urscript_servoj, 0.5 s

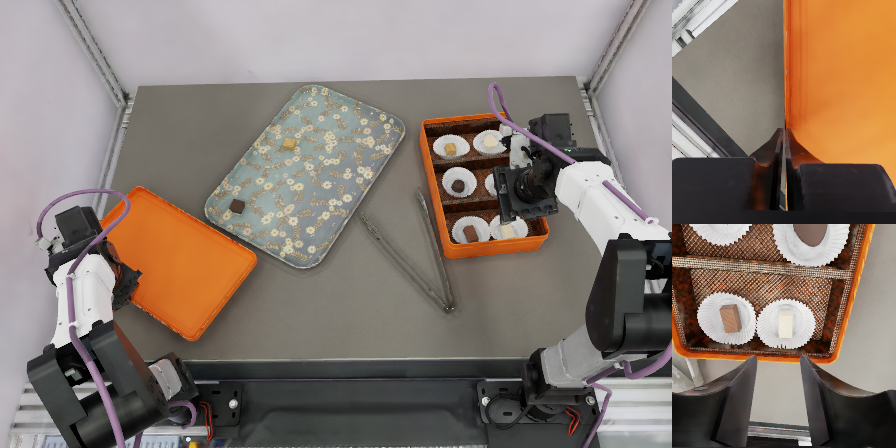R joints 0 88 63 -41 -3 -9, 322 -303 104, 37 5 -93, 16 -99 1, 44. L joints 29 67 38 -40 -11 -26, 184 430 72, 21 35 -91, 84 -54 -1, 2. Camera -166 6 951, 49 3 -87, 0 -100 -4
servoj([-0.0029, 1.5302, 1.0932, -0.7239, -0.0452, -0.1548]) # right
rq_move(133) # right
servoj([0.5108, 1.1623, 0.6688, -0.6931, -0.1949, -0.4576]) # left
rq_move(249) # left

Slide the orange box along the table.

servoj([0.2238, 1.0903, 0.6382, -0.4872, 0.0766, 0.0841]) # right
rq_move(58) # right
rq_move(255) # left
